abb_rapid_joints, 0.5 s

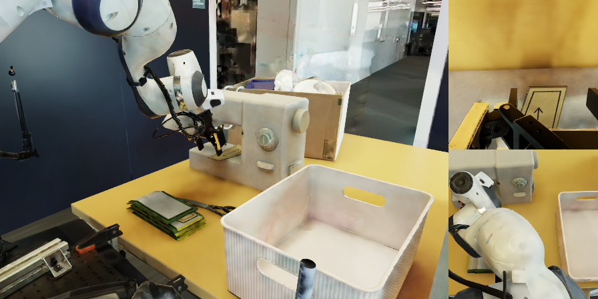R joints -2 49 24 -91 -42 154 36, 738 251 115, 36 8 -93, -17 98 2, 75. Camera 73 -566 493, 63 70 -33, 75 -66 0
MoveAbsJ [-2.1,49.0,23.6,-90.9,-42.3,154.3,36.5], vmax, fine, tool0;
g_MoveTo 75.4;

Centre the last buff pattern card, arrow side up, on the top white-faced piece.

MoveAbsJ [1.5,53.3,19.6,-86.1,-44.3,157.1,38.6], vmax, fine, tool0;
g_MoveTo 75.3;
